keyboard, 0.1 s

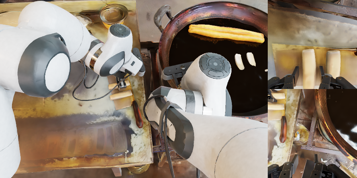R 156 776 341, -5 99 16, 97 0 26, 38. L -65 951 529, -5 100 -2, 26 0 -97, 47. Camera 970, 0 88 47, 100 0 0

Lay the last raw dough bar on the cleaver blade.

R> x1 L> x1
